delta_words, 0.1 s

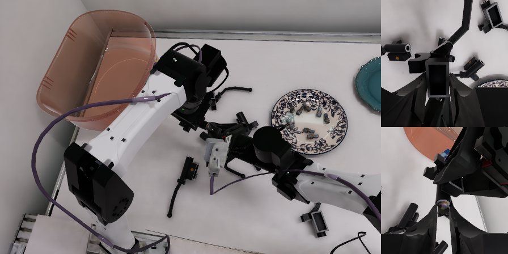R -62 700 313, -86 15 50, 28 -67 68, 15. L -104 690 343, -28 93 24, 52 -6 85, 28. Camera 876, -15 90 42, 99 16 0

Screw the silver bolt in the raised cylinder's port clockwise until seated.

R down 1 tipnear 29 cw 5 tipleft 17 close 15 L right 2 away 1 tipright 1 close 28
